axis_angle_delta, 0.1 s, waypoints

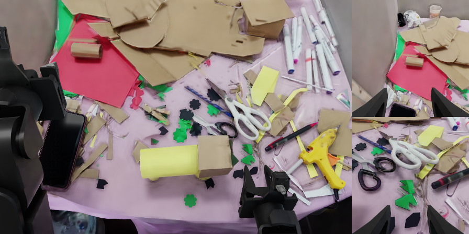R 421 -157 36, 91 2 -42, 3 -100 0, 40. L 533 240 254, 86 8 -50, 10 -100 0, 49. Camera 288 38 657, 38 -3 -92, -1 -100 3

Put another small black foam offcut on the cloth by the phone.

right position: 0.4 -0.4 -1.0; rotation: -0.27 0.80 -0.53 1.2; gripper: 4.2
left position: 0.0 0.1 0.0; rotation: 0.09 -0.99 0.08 0.1; gripper: 5.0
